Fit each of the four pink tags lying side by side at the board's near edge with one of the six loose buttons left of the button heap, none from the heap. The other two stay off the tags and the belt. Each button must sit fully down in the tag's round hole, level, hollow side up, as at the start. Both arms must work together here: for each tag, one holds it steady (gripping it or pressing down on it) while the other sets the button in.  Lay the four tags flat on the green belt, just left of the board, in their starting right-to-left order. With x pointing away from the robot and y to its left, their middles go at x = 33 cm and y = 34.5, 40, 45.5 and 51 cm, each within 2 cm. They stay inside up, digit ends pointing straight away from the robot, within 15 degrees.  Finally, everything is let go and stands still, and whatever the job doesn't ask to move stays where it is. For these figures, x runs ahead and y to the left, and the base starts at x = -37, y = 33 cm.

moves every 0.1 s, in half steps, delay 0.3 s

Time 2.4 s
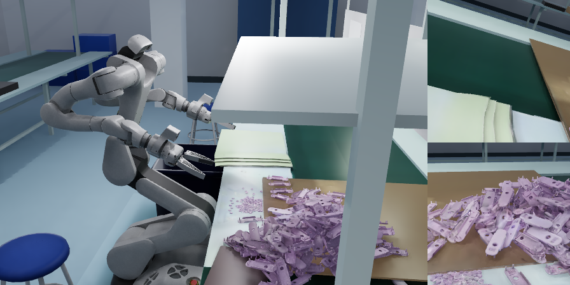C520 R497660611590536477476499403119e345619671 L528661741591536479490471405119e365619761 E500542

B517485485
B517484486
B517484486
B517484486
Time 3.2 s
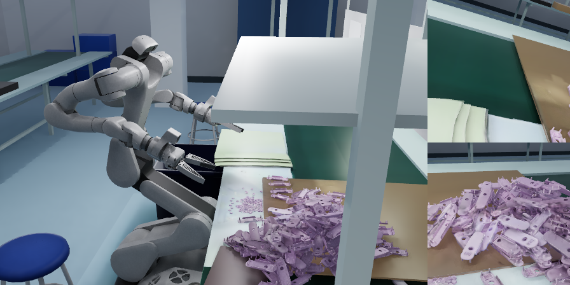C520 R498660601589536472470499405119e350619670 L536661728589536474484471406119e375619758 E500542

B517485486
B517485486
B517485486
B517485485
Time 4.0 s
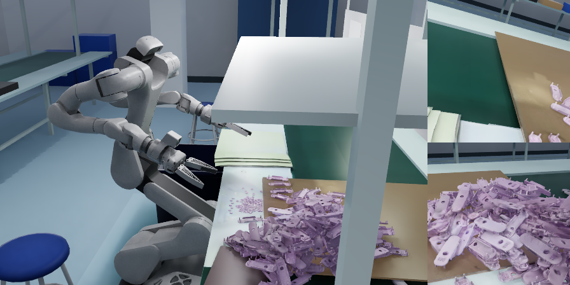C520 R498660591587536466464499407119e354619668 L544661716588536468478471407119e385619755 E500542

B517484486
B517485486
B517485485
B517485485
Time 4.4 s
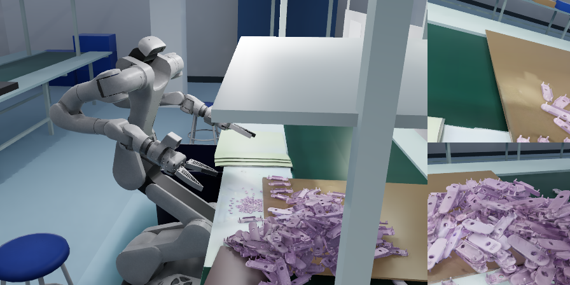C520 R498660586586536464462499408119e357619668 L548661709587536466475471408119e390619754 E500542

B517485485
B518485485
B518485485
B518485486
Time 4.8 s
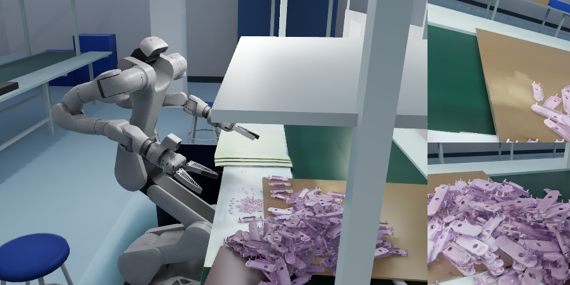C520 R498660581585536461459499409119e359619667 L551661703586536463473471408119e395619752 E500542

B518485486
B517485486
B514488489
B510491493
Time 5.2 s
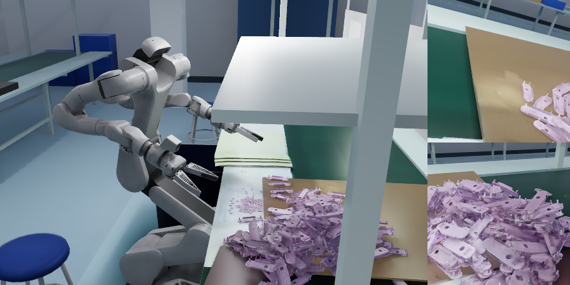C520 R498660576584536459456499410119e361619666 L554661696585536460470471409119e399619750 E500542

B506495497
B504497499
hold
hold
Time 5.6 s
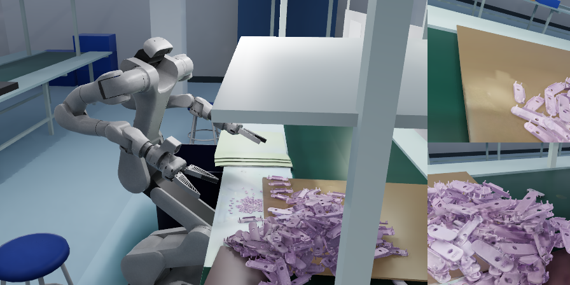C520 R498660571583536457454499411119e363619665 L557661691584536459468471410119e403619748 E500542

hold
R505504506501496502460 L501502497502508499460
R510508511499492503460 L500502496502516499460
R523516524500484504460 L498504492506534504460e556530580
R534524537500476509460 L498504487512548505460e592544613
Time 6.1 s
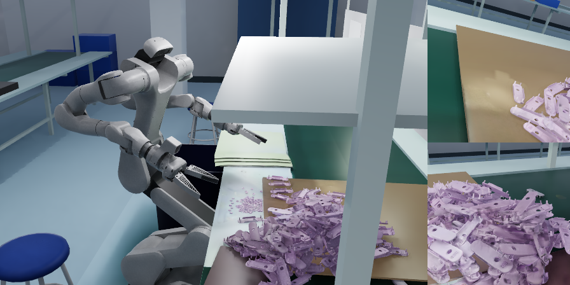C520 R498660571583537457454499411109e363620664 L557661690583536458467471410110e404619749 E500542

R547530548499468512460 L498504474521564507467
R555532557499462512460 L498504474528570511492
R557536561500458513475 L502502477534572510500
R559536560500458513494e529576374 L504500482539572507500
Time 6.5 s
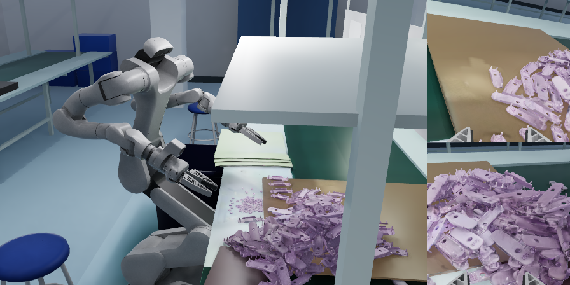C520 R502665577585541468466497406034e363625657 L556662690569541441446475420036e417623764 E500542

R560534557497458513500 L504502487542574504500e739370606
R558534558497458513500 L504502489546576502500e726330568
R557534556497458513500 L504506489547576496500e708322521
R558534558497458513500 L504508489548576494500e689330479
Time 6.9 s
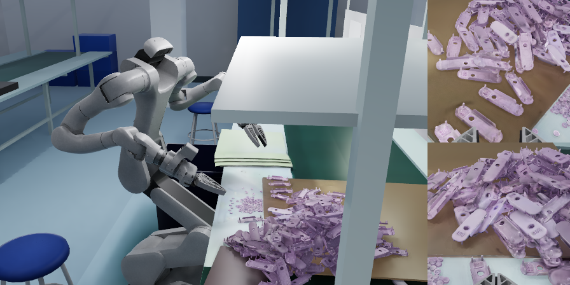C520 R513673590587550493494496400000e367639636 L554663686532560427415484450033e457622787 E500542

R559534555497460513500 L501508488546562493500
R558532554497460513500 L504504491544546489500
R552526541496464511500 L504502491537528488500
R546520529496470509500 L505502493533516490500
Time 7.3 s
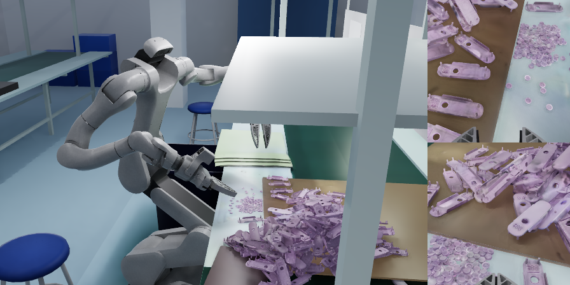C520 R523681603580558518523497403000e379649612 L554665684499580440401493492033e493593792 E500542

R533512517496480506500 L509496496523506493500
R523504506497488504500 L524476490517504489500e553504471
R510500502 L531464487509504487500e539498480
R504500500 L531464487505502488500e527494487
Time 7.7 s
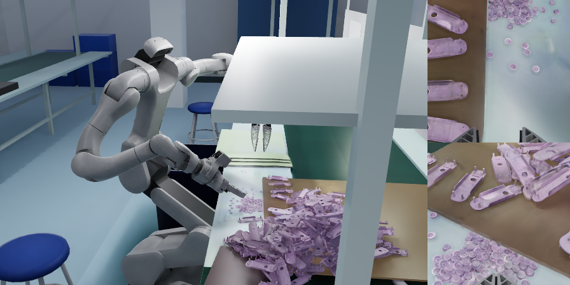C520 R532688613569564535545500411000e394652594 L551669684491591460401494509033e510578782 E500542

L529464487501500488500
L523474493498498492500
L509492500
hold
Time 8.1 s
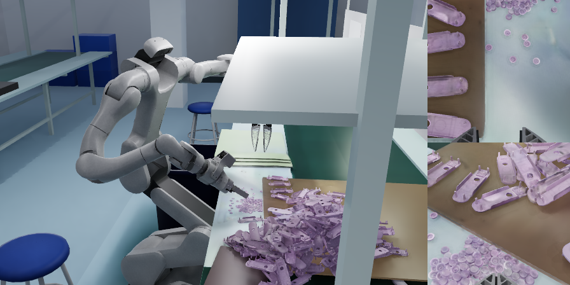C520 R534688613567565537548499413000e398651590 L553668683493594466401497511033e515579779 E500542

hold
hold
hold
hold
hold
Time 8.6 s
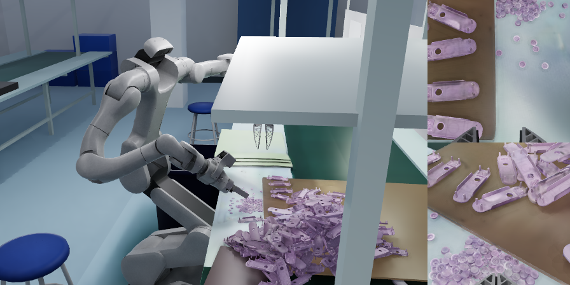C520 R534688613567565537549499413000e399651590 L555665683496594466401499511033e516579779 E500542

L496500491510486502493
L491502487512474505493
L507478474509476496500e555426468
L521466480513482491500e551406468
L511466454506484495500e563398451
L511460472528464493500e586328399
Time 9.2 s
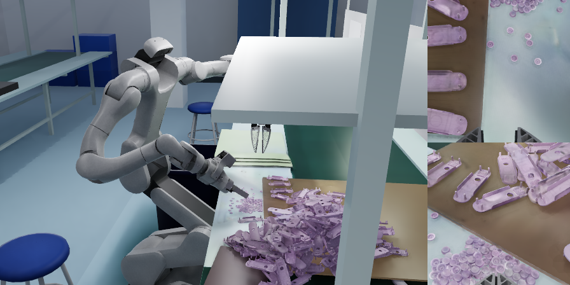C520 R534688614567565537549499413000e399651590 L551670683492595469400493504025e520579777 E500542

L501458457544442494500e606282324
L495466455560426495500e603250260
L495476469578412495500e585226200
L504508485581418488500e568246195
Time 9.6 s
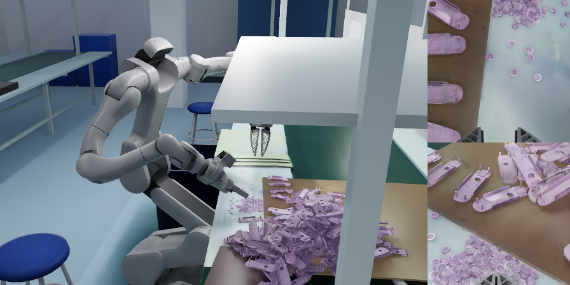C520 R534688614567565537549499413000e399651590 L549671675491595469401490498025e528573771 E500542

L524544508585422482500e549276196
L557580534582426472500e529320219
L587608544574434465500e512376252
L598616549558452464500e504442312
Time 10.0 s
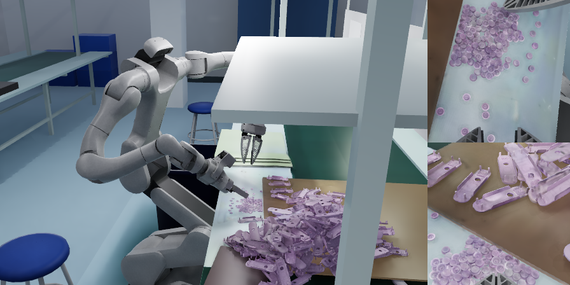C520 R534688614567565537549499413000e399651590 L534672653481593469403477490025e541565752 E500542

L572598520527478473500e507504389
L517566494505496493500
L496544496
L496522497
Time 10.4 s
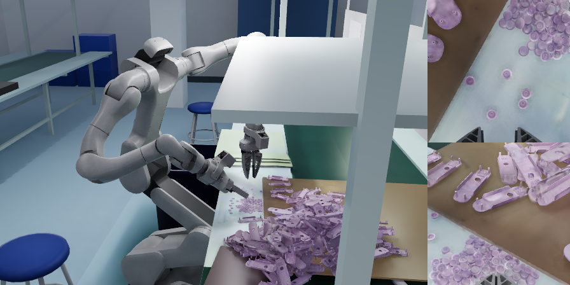C520 R534688614567565537549499413000e399651590 L541690657498600498409497458025e546550719 E500542

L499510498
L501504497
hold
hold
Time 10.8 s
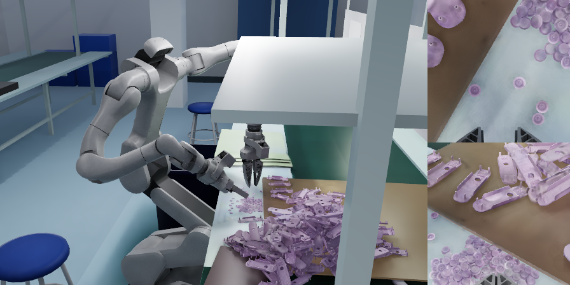C520 R534688614567565537549499413000e399651590 L542697656499600500409499458025e548554714 E500542

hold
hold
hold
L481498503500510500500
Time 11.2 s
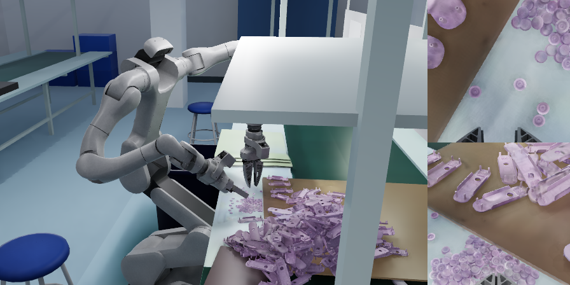C520 R534688614567565537549499413000e399651590 L542698656499600500410499457025e548554714 E500542

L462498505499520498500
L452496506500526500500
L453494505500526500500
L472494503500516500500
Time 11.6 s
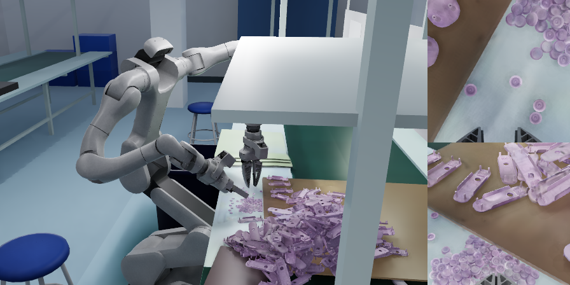C520 R534688614567565537549499413000e399651590 L540698657499600500408499461025e548554714 E500542

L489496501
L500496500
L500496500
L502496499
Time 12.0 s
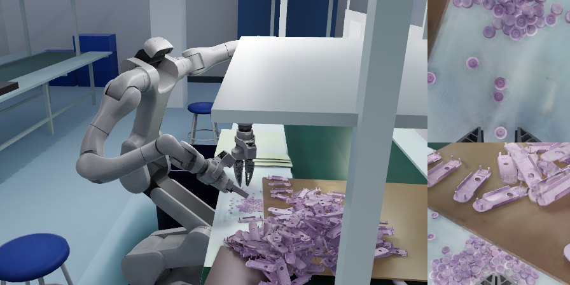C520 R534688614567565537549499413000e399651590 L533698658499600500404499473025e547554713 E500542

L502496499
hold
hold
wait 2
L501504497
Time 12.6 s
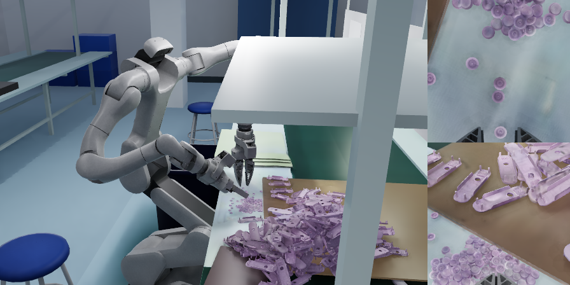C520 R534688614567565537549499413000e399651590 L533697658499600500403499474025e547554713 E500542

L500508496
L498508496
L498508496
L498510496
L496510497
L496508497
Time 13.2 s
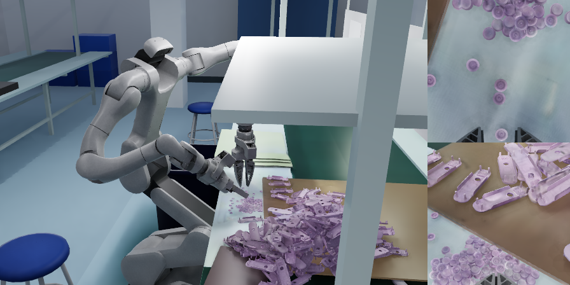C520 R534688614567565537549499413000e399651590 L533698658500600500403500474025e548554713 E500542

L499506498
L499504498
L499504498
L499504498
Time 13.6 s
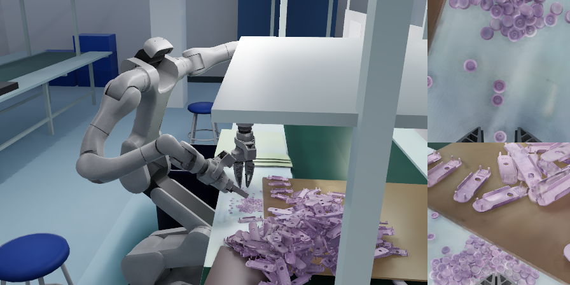C520 R534688614567565537549499413000e399651590 L533699658499600500403499474025e548555712 E500542

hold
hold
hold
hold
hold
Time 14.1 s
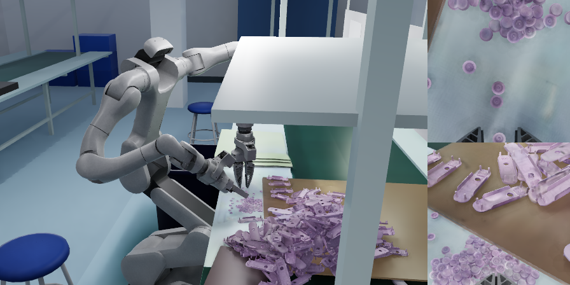C520 R534688614567565537549499413000e399651590 L532700657499600500403499474025e548555712 E500542

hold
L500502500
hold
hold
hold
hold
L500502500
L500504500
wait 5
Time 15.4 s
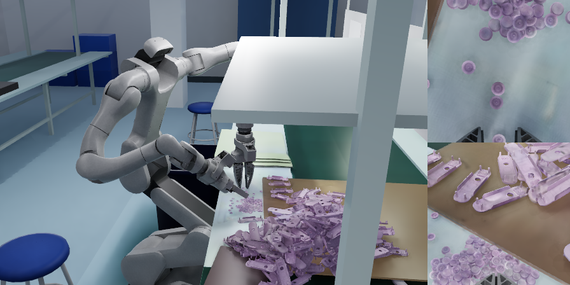C520 R534688614567565537549499413000e399651590 L532701657499600500403499474025e548556712 E500542

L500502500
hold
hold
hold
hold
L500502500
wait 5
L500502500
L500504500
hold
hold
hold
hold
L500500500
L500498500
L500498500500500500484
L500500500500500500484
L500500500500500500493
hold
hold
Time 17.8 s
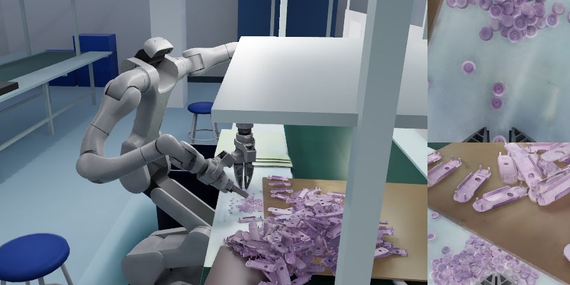C520 R534688614567565537549499413000e399651590 L532701657500600500403500474013e548556712 E500542

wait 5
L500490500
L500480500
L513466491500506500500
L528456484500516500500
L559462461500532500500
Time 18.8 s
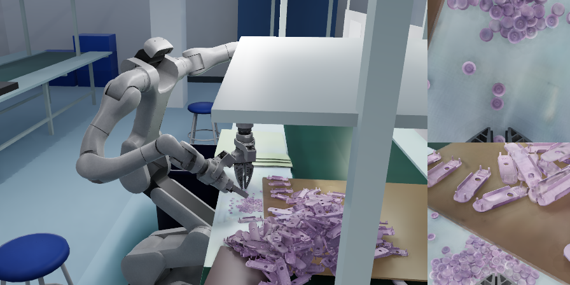C520 R534688614567565537549499413000e399651590 L532700657500600500404499474010e548556712 E500542

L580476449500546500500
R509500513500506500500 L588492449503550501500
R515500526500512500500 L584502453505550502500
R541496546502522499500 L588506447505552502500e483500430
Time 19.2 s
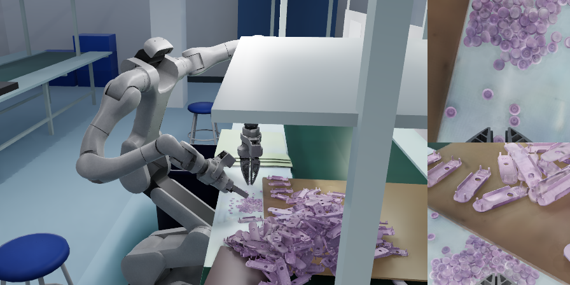C520 R534688614567565537549499413000e399652591 L541693650500600498401500490010e547553710 E500542

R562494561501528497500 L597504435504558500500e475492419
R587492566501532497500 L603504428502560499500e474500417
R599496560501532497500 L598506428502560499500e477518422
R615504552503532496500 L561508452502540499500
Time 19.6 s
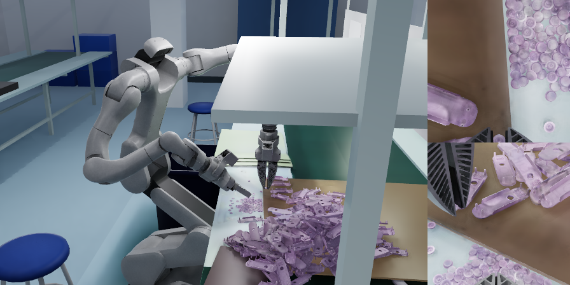C520 R538690620570566529539500408000e404656599 L557694641499600499402499521010e546556701 E500542

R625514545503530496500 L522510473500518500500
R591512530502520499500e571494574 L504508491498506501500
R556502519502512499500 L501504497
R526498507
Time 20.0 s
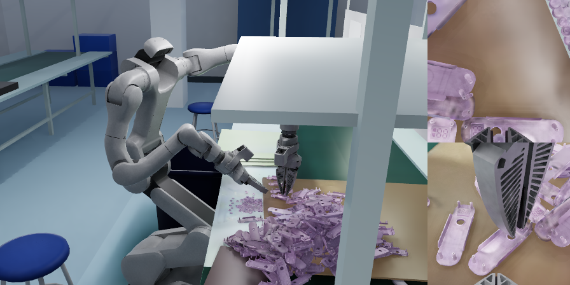C520 R557693631575565513518499402000e420662621 L573695630500600500414500550010e542558690 E500542

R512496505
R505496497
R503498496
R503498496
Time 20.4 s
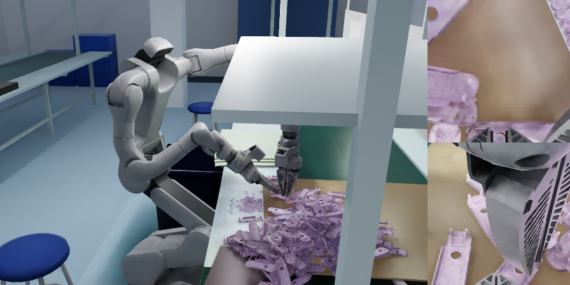C520 R567694635576565508511500401000e428661630 L573695629499600500414500552010e542558689 E500542

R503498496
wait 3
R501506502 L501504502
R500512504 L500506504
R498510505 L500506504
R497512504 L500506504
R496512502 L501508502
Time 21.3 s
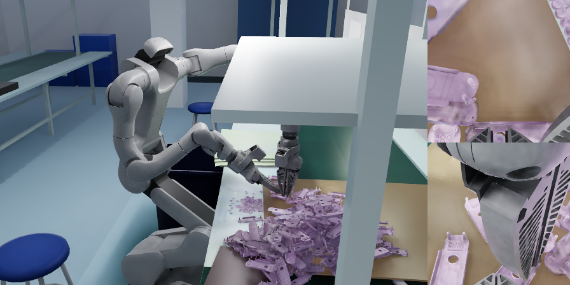C520 R568694635576564508510500401000e428661630 L574696629499600499414500552010e542559689 E500542

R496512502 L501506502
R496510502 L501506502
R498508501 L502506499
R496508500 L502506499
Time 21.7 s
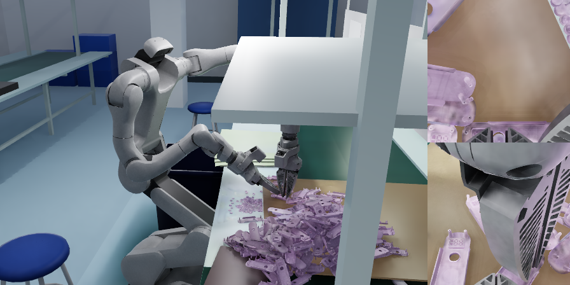C520 R568696635576564508510500401000e428661631 L573697630499600499414500552010e543559689 E500542

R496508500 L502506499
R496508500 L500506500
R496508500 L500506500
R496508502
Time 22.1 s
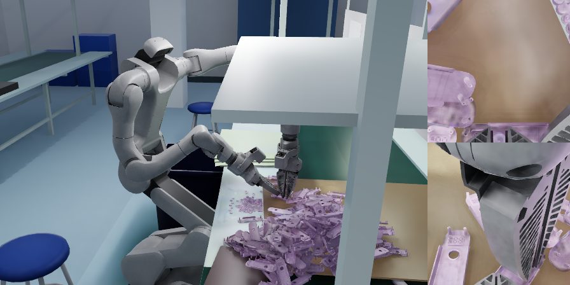C520 R568696635576564508510500401000e427661631 L573698630499600499414500552010e543560689 E500542

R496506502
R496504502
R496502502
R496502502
